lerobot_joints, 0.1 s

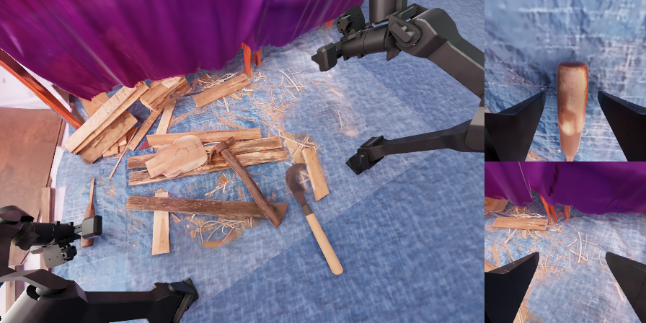R joints 1 69 73 -44 1 -1, 350 -385 270, 76 -1 -65, 1 -100 2, 86. L joints 30 121 91 -61 0 -133, 341 580 19, -3 -1 -100, 30 95 -2, 65. Camera 56 134 666, 30 -20 -93, -56 -83 0
{"right_j1.pos": 0.8, "right_j2.pos": 69.4, "right_j3.pos": 72.8, "right_j4.pos": -44.2, "right_j5.pos": 1.1, "right_j6.pos": -0.8, "right_grip.pos": 100, "left_j1.pos": 29.6, "left_j2.pos": 121.3, "left_j3.pos": 90.6, "left_j4.pos": -61.0, "left_j5.pos": -0.3, "left_j6.pos": -133.2, "left_grip.pos": 76}

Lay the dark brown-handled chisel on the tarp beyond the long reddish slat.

{"right_j1.pos": 0.8, "right_j2.pos": 69.4, "right_j3.pos": 72.8, "right_j4.pos": -44.2, "right_j5.pos": 1.1, "right_j6.pos": -0.8, "right_grip.pos": 100, "left_j1.pos": 29.6, "left_j2.pos": 121.7, "left_j3.pos": 90.1, "left_j4.pos": -60.2, "left_j5.pos": -0.3, "left_j6.pos": -133.2, "left_grip.pos": 77}
